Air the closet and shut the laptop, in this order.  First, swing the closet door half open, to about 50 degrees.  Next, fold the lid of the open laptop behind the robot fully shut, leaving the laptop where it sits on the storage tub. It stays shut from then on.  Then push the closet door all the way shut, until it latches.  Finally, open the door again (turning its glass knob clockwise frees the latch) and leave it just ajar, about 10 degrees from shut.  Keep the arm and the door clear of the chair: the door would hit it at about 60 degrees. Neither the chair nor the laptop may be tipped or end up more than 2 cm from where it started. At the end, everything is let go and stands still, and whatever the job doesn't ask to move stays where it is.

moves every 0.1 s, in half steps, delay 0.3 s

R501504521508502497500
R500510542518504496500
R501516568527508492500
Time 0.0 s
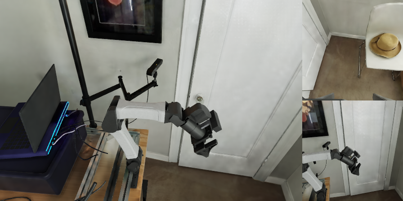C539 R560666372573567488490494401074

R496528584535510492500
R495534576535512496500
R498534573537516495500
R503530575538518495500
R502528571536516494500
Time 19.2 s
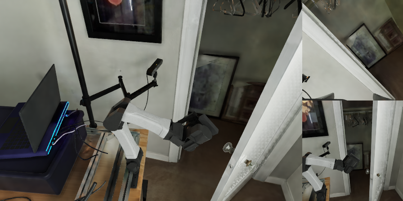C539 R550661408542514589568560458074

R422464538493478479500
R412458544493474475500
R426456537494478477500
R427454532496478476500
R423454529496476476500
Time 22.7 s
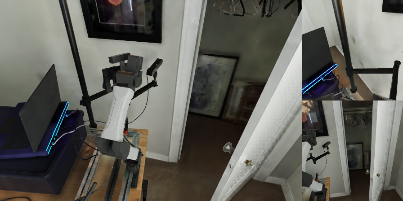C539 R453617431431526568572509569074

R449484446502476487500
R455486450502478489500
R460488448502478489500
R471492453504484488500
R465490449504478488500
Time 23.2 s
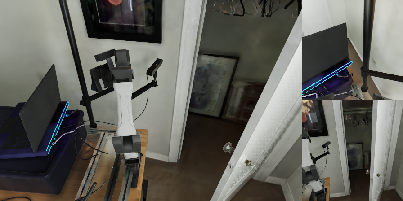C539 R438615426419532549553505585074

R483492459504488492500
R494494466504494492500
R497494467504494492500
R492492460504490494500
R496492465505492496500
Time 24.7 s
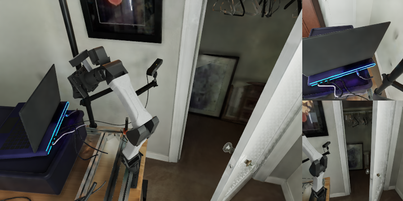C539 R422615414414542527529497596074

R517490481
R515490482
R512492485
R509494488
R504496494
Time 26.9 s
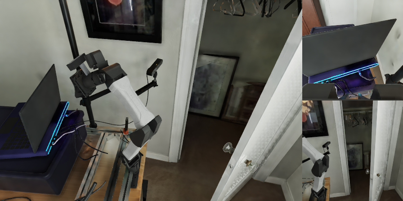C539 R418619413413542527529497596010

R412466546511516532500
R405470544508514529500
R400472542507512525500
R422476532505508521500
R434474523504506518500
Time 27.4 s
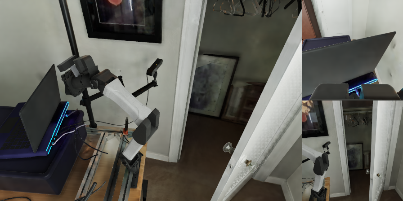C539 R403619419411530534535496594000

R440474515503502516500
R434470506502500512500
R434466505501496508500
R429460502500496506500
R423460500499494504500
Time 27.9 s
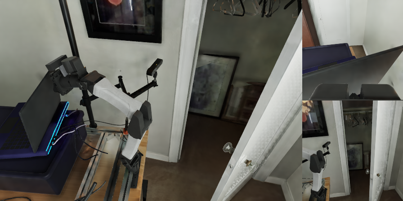C539 R389619423410524536536496593000

R409468496499492503500
R392472496499490504500
R395476497500492506500
R397486496500492506500
R399494496501494504500
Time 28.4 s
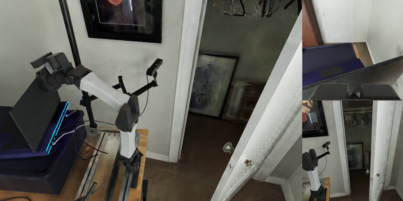C539 R376618422410530532532496595000

R399498496501494504500
R399510496501494504500
R401518495499494504500
R405520496499494504500
R407532495501494504500
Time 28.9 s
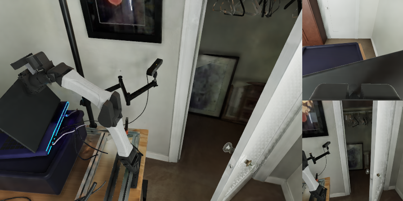C539 R359621422411537526527496596000

R411542495501494502500
R415552494500494500500
R420564495499494498500
R425576493499496496500
R432580494498496494500
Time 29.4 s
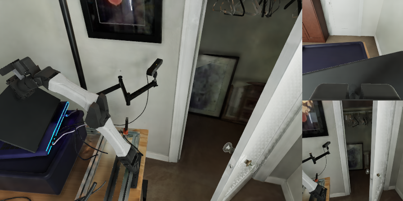C539 R344629421411540523523496597000

R437590495498496494500
R443596495497496492500
R449592495498496494500
R458578496498496494500
R466568495
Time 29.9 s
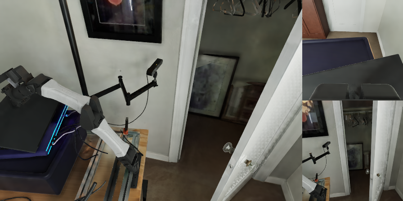C539 R335640421413544521521496598000

R471560496
R475556496
R482542496
R483526495
R487516494
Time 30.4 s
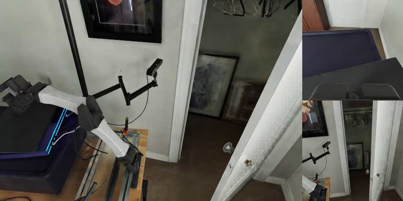C539 R331653421415548520520496598000

R489520493501498502500
R493526492
R494528494
R495528493
R497528492
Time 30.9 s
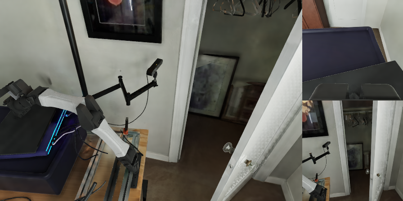C539 R329657421414547520520496598000

R499528492498498494500
R499528492498498494500
R500526494497498492500
R499526492497498492500
R500526494497498492500
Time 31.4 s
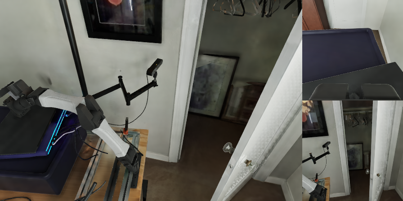C539 R329656421413545520520496598000

R500526494497498492500
R500524494497498492500
R500524494497498492500
R500524494497500492500
R500522494498500494500
R500522494498500494500
R500522494498498494500
R500522494498498494500
R500522494498498494500
R500522494498498494500
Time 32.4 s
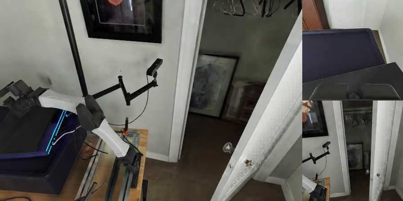C539 R329657421413545521521495598000

R502522493498498494500
R500522494498498494500
R526498495495500493500
R551474495494502494500
R589448500492508494500
R628426503489514493500
R619426506489514493500
R614416515491518499500
R599404528495520510500
R604390535496524518500
R587388535501522521500
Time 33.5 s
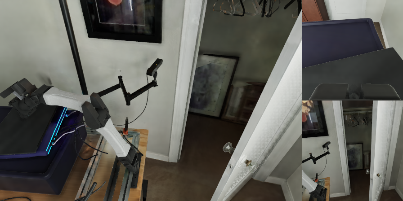C539 R340656418418554519521498598000

R561386534504518524500
R558380532506520530500
R576382535504522528500
R597376540503526531500
R577370538505524532500
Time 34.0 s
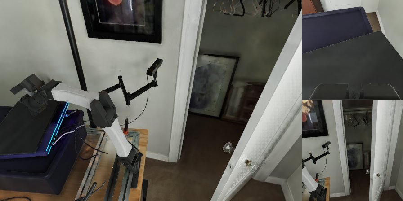C539 R353655419423560521527502596000

R554376532510520533500
R557386529510520533500
R577396532506524530500
R600392537506528530500
R579384538510524533500
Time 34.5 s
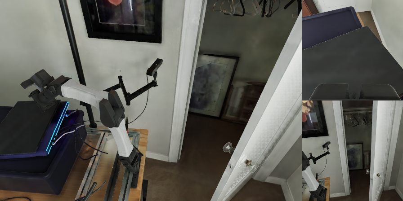C539 R365650422424560525535505594000

R556386531512520534500
R559398528510520533500
R579410531508526529500
R600406537506530530500
R585398531510526533500
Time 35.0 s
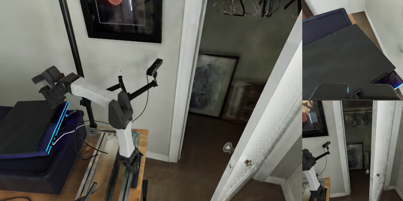C539 R376646424425559530542508590000

R584394527512526534500
R588404526511526532500
R599414528511530530500
R585416525510526528500
R584414521513524529500
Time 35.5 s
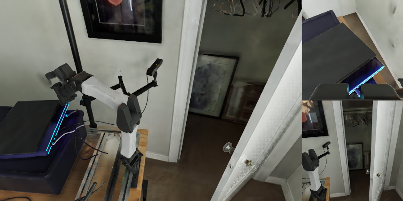C539 R390644428428559537552511585000

R586412520513524531500
R600416524515528531500
R584416517516524528500
R583414513519524529500
R586414514519526529500
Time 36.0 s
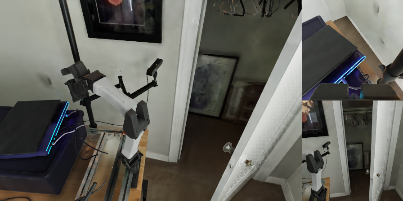C539 R406642432432557546563515576000

R600418518521530529500
R582420511522524526500
R580418505524524525500
R583420507525524523500
R600420511527530522500
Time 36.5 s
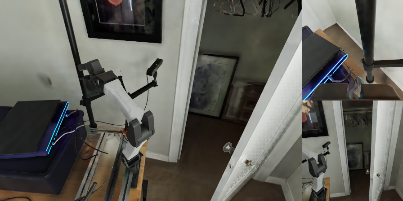C539 R422638436437553557574518565000

R580424503528524518500
R580424497533522514500
R583426494534522511500
R600424500536530511500
R579428495535522509500
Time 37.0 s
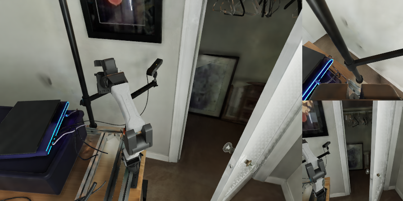C539 R437634439444549567582522552000

R574432486537520504500
R578436485536522500500
R593438488537530495500
R596440485537532491500
R593446480536530489500
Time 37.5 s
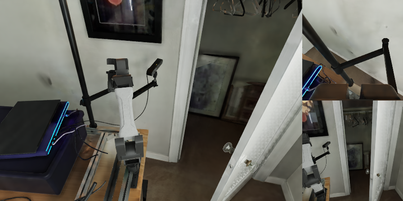C539 R452632441455544578589523539000

R587452477535528485500
R582462475533528484500
R577466472529526481500
R579470472528528477500
R578472470527528475500
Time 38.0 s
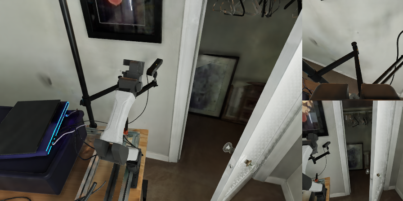C539 R472631441476540588596521516000

R575478467525528476500
R573480468523528475500
R548470474522518473500
R548472472520518474500
R557472469520520474500
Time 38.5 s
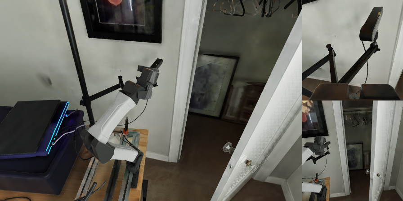C539 R491636437497540592598520494000

R575480465518528474500
R554476472516520473500
R552476473514520474500
R561476470513522472500
R578480462512528474500
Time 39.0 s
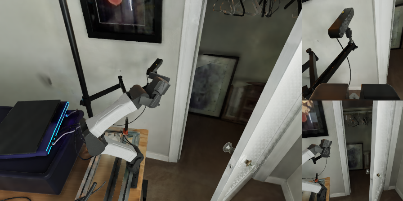C539 R504641431512538592595523478000

R566474470511522473500
R565472468511522471500
R569470461511522471500
R581474452509528471500
R567470461506522470500
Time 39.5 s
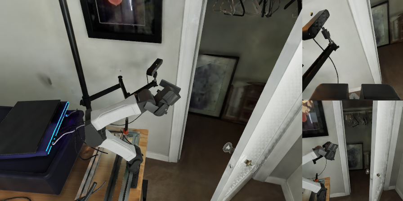C539 R515647425524538589589529464000

R564472460507520472500
R569468454507522472500
R582474443508526474500
R566472453503522473500
R564472452503520473500
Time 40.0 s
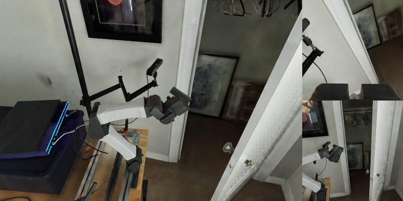C539 R526651418535537586580536452000

R566468447504522475500
R576472435505526477500
R565470445502522476500
R563470444503522478500
R563470439503522480500
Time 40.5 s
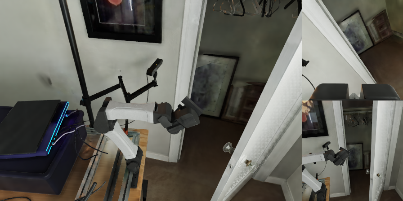C539 R537655409545535582570543444000

R572474428505526483500
R561472438500522481500
R561468438499520479500
R561464434499520479500
R571468419500524483500
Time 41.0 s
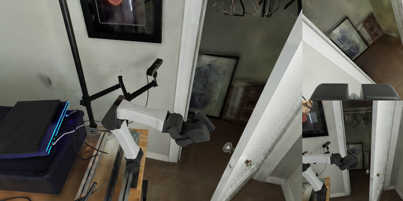C539 R548660398553534578558553438000

R564462430497522480500
R562460429496520478500
R565460426496520478500
R572464417497522480500
R562464425495520479500
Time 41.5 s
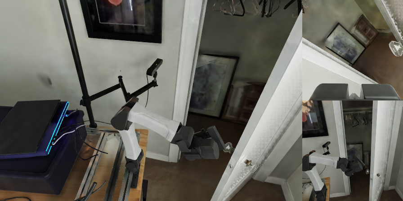C539 R556667388557534575544564437000

R555462434495518479500
R549456440492516477500
R549454440491516476500
R547454441489514474500
R542452445489512474500
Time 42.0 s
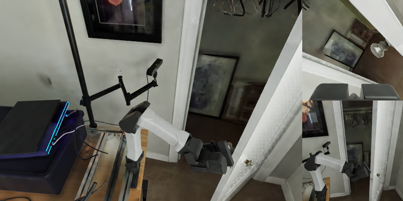C539 R564672379561534571533571438000

R539448450488512472500
R536446453486510473500
R533446454486510473500
R533448454487510475500
R533450454487510475500
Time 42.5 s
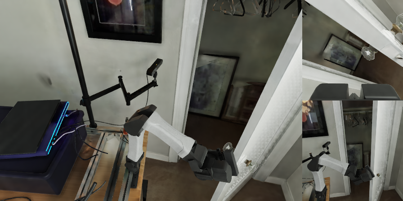C539 R568675374564533570527575440000

R529448458486510473500
R528444460484510472500
R525442463483508470500
R523442464483508470500
R522442467484508472500
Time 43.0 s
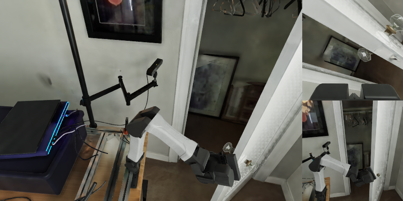C539 R569676372564533569524577441000

R522442467484508472500
R520446472484506472500
R514452480485502476500
R507464491488500483500
R503482497493500492500
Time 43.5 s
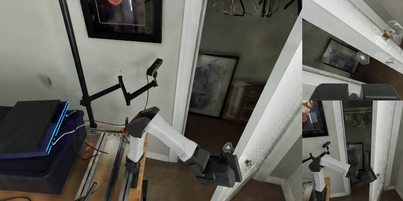C539 R571675369567532567525575439000

hold
R498510501
R498510501
R498510501
R498510501
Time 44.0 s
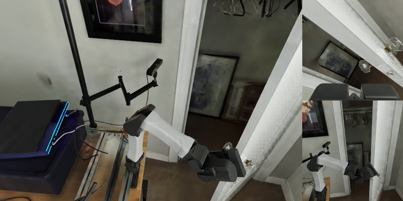C539 R573668367571529564532568434000

R497510503
R497510503
R497510503
R498510501
R498508501
R498506501
R500506500
R500504500
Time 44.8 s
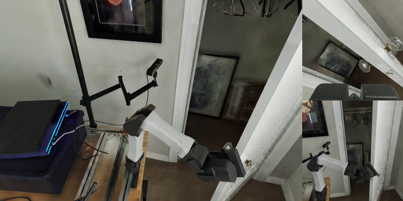C539 R572668368571529564532568434000

hold
hold
R524506485505500502500
R546512469511500507500
R572514457518502508500
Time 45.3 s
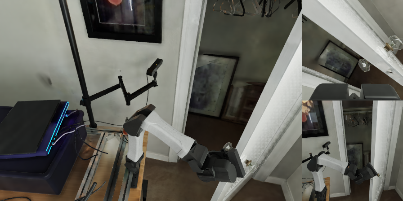C539 R572669368571530564531569434000

R582508456520502510500
R576498462522502507500
R583488470523502505500
R586484480525500506500
R584486487527500505500
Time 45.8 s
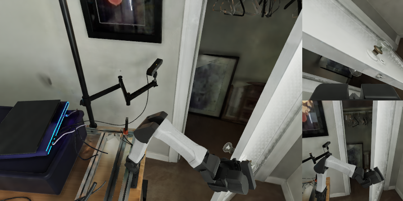C539 R582675362569531565524575439000

R587488507530500506500
R588488526533500509500
R581484531531498508500
R560478542525498506500
R535474549522500503500
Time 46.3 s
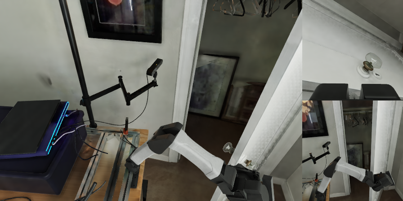C539 R596677357570528566517583447000

R509474548515500499500
R491478548508498497500
R476464553497496486500
R467454567490492478500
R456454586489486474500
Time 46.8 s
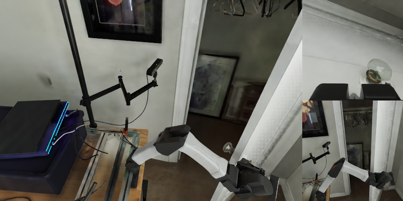C539 R605682366567523570508592462000

R448454599488478472500
R452454598488476472500
R455456599487476469500
R458456596486478467500
R458462589483482466500
